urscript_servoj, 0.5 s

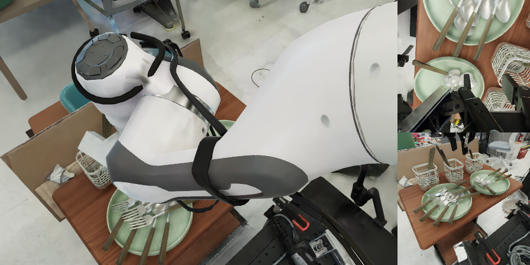R joints -2 8 16 -123 -21 130 101, 559 85 211, 7 -20 -98, 96 28 2, 45. Camera 236 252 822, 42 -35 -84, -64 -77 0
servoj([-0.0414, 0.1451, 0.2728, -2.1381, -0.3624, 2.2742, 1.7557])
rq_move(124)

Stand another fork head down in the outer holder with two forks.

servoj([-0.1411, 0.0252, 0.2280, -2.3835, 0.0779, 2.4252, 1.6724])
rq_move(125)
